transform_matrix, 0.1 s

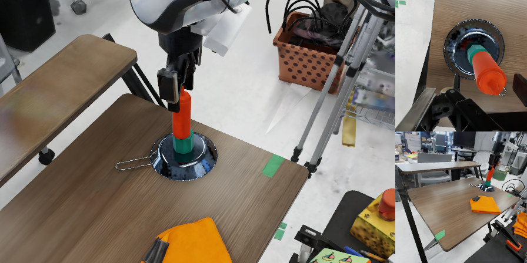R 665 -200 148, -2 6 -100, -26 96 7, 66. Camera 218 393 813, 40 -58 -71, -82 -57 0
matrix: -0.966 -0.257 -0.021 0.665 -0.258 0.964 0.063 -0.200 0.004 0.067 -0.998 0.148; gripper: 0.066

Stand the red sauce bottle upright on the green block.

matrix: -0.966 -0.256 -0.035 0.656 -0.258 0.964 0.068 -0.200 0.016 0.075 -0.997 0.205
